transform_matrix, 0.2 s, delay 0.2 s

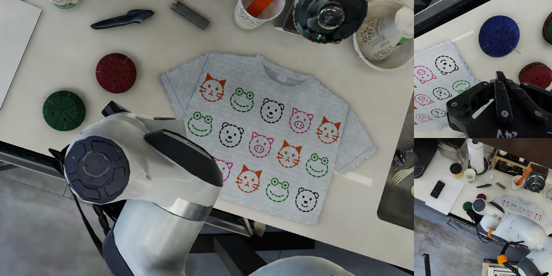R 466 306 246, 16 -12 -98, 67 74 2, 2. Camera 439 300 1010, 1 -15 -99, 1 -99 15
matrix: -0.723 0.671 0.161 0.466 0.660 0.741 -0.123 0.306 -0.202 0.018 -0.979 0.246; gripper: 0.002

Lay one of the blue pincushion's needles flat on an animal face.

matrix: -0.792 0.604 0.091 0.440 0.599 0.797 -0.071 0.239 -0.115 -0.002 -0.993 0.266; gripper: 0.000
